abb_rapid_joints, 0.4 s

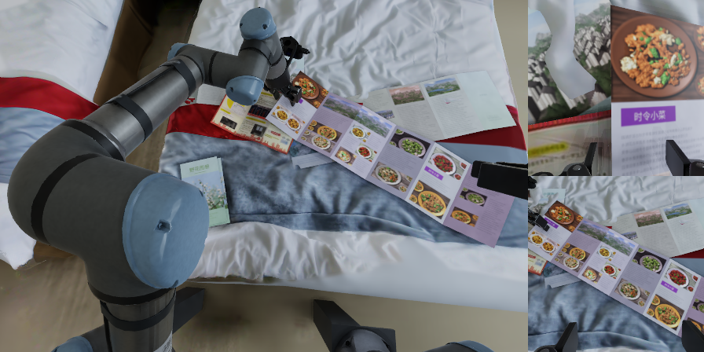R joints -71 -54 -111 -78 81 15, 380 -359 430, 48 -1 -88, 2 -100 2, 88. L joints -103 -139 -68 -57 78 13, 737 -65 39, 7 -24 -97, -47 -86 18, 62. Camera 256 -61 738, 29 6 -96, 8 -100 -4
T_ROB_R: MoveAbsJ [-70.8,-54.3,-111.2,-77.6,80.8,15.2], vmax, fine, tool0;
T_ROB_R: g_MoveTo 87.6;
T_ROB_L: MoveAbsJ [-103.3,-138.5,-67.8,-56.6,77.6,13.4], vmax, fine, tool0;
T_ROB_L: g_MoveTo 61.7;

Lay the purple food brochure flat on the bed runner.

T_ROB_L: MoveAbsJ [-94.3,-144.3,-62.6,-71.8,48.6,23.6], vmax, fine, tool0;
T_ROB_L: g_MoveTo 51.0;
